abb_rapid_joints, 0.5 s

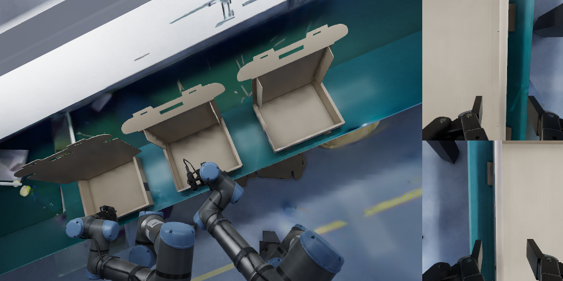R joints -38 -96 -120 -45 99 -62, 381 35 111, -2 22 -98, 91 40 7, 50. L joints -2 -54 -147 -67 86 153, 158 522 103, 6 2 -100, -91 -41 -7, 50. Camera 306 -204 1323, 21 18 -96, 5 -98 -18
T_ROB_R: MoveAbsJ [-37.5,-96.2,-120.0,-44.7,98.9,-62.1], vmax, fine, tool0;
T_ROB_R: g_MoveTo 49.6;
T_ROB_L: MoveAbsJ [-2.4,-53.9,-147.4,-67.1,86.2,152.5], vmax, fine, tool0;
T_ROB_L: g_MoveTo 50.1;

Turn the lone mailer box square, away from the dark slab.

T_ROB_R: MoveAbsJ [-37.0,-92.4,-119.0,-49.5,98.8,-61.5], vmax, fine, tool0;
T_ROB_R: g_MoveTo 50.2;
T_ROB_L: MoveAbsJ [-1.5,-50.3,-142.6,-75.4,86.2,153.5], vmax, fine, tool0;
T_ROB_L: g_MoveTo 50.2;
